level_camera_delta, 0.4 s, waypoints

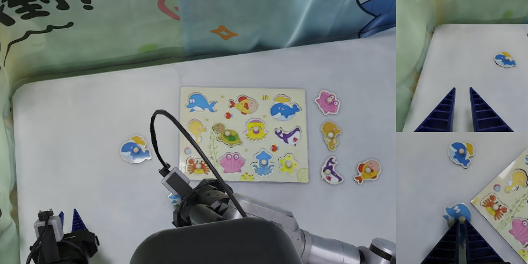R -26 1082 134, -39 85 35, 67 0 74, 11. L -265 1023 87, -16 59 80, 98 0 19, 26. Camera 1134, 0 97 25, 100 0 0

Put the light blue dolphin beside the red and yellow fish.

R642499549501533500489 L500500500500500500501
